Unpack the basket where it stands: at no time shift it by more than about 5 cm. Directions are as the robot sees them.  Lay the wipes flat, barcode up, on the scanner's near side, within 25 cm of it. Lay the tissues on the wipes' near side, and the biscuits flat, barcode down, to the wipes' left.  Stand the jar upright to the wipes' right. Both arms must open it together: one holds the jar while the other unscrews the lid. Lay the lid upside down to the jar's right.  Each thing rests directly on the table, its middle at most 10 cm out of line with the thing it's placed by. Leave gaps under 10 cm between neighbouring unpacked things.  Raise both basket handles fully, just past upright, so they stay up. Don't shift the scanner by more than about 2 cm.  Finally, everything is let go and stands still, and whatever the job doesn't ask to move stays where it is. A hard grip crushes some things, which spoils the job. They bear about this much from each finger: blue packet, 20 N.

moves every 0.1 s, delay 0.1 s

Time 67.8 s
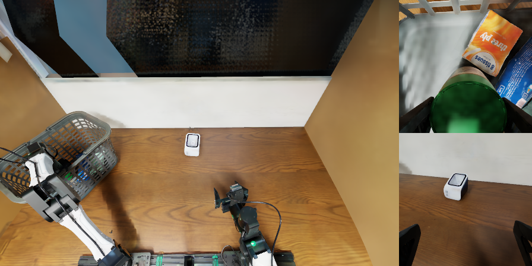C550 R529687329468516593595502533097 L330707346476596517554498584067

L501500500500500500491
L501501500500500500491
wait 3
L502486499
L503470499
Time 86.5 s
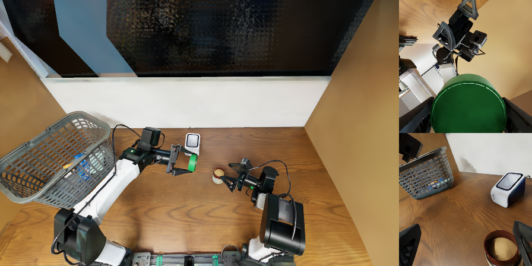C550 R529685345412508548547536581096 L495651335596528499518440578066

R473463482476502522500
R474462482476503523500
R475462482475502526500
R477459482477502527500
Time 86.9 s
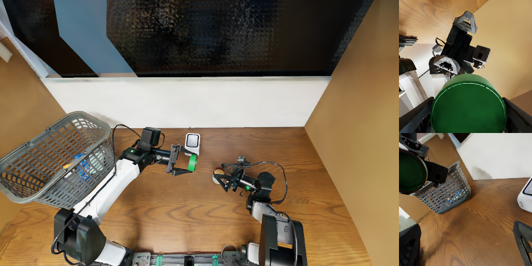C550 R520670338411499545537554576096 L495651335596528499518440578066

R480462484477501528500
R483462485478501529500
R488469489481501526500
R493476492484501522500
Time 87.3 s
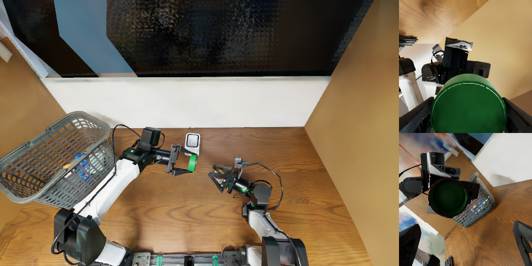C550 R512657331411485543520571567096 L495651335596528499518440578066

R498487498488502515500
R501494501491503510500
R502498502495503506500
R501500501497502504500
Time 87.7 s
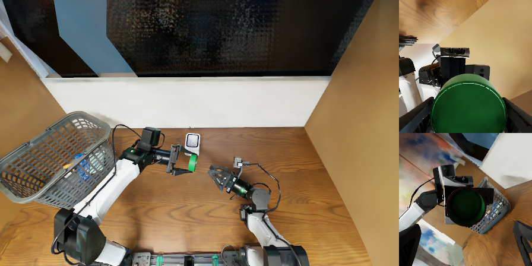C550 R511652330413478545510580559096 L495651335596528499518440578066

R501501501497502503500
R500502501498502503500
R501501501
R501500500
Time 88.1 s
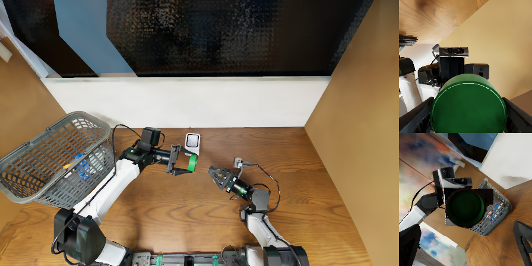C550 R511652330414477546509581557096 L495651335596528499518440578066

hold
hold
hold
hold
